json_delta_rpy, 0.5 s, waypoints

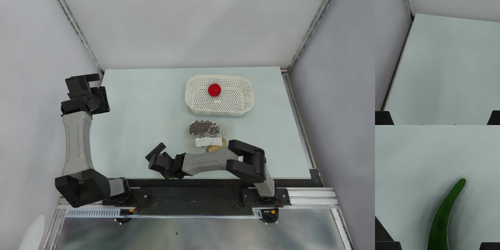R 117 125 13, 40 41 -82, 73 -69 1, 25. L 317 382 246, 70 10 -71, 14 -99 0, 38. Camera -177 1 955, 50 3 -87, 0 -100 -3

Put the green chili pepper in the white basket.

{"right": {"position": {"x": 2.3, "y": -4.3, "z": 47.6}, "rotation": {"roll": -0.7, "pitch": -0.3, "yaw": -0.2}, "grip": 0.00}, "left": {"position": {"x": 0.1, "y": -0.1, "z": -0.1}, "rotation": {"roll": 0.0, "pitch": 0.0, "yaw": 0.1}, "grip": 0.51}}
